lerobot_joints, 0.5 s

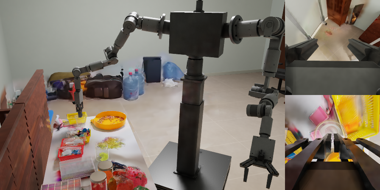R joints 73 -65 -34 -56 36 76 17, 269 -833 96, 0 0 -100, -92 -39 0, 6. L joints 77 97 -97 -81 11 45 -16, 699 463 223, 74 -1 -67, -2 -100 0, 74. Torso joints 147. Base. Camera 1671 423 930, -84 -42 -34, -45 89 0
{"right_j1.pos": 72.7, "right_j2.pos": -65.4, "right_j3.pos": -33.8, "right_j4.pos": -56.1, "right_j5.pos": 35.8, "right_j6.pos": 75.9, "right_j7.pos": 17.2, "right_grip.pos": 8, "left_j1.pos": 77.2, "left_j2.pos": 96.6, "left_j3.pos": -97.2, "left_j4.pos": -81.1, "left_j5.pos": 11.5, "left_j6.pos": 44.6, "left_j7.pos": -15.9, "left_grip.pos": 100, "t1.pos": 146.8, "forward.pos": 0.0, "left.pos": 0.0, "turn_left.pos": 0.0}

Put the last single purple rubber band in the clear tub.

{"right_j1.pos": 76.5, "right_j2.pos": -65.4, "right_j3.pos": -34.3, "right_j4.pos": -46.2, "right_j5.pos": 34.2, "right_j6.pos": 68.9, "right_j7.pos": 13.4, "right_grip.pos": 0, "left_j1.pos": 77.2, "left_j2.pos": 96.6, "left_j3.pos": -97.2, "left_j4.pos": -81.1, "left_j5.pos": 11.5, "left_j6.pos": 44.6, "left_j7.pos": -15.9, "left_grip.pos": 100, "t1.pos": 146.8, "forward.pos": 0.0, "left.pos": 0.0, "turn_left.pos": 0.0}
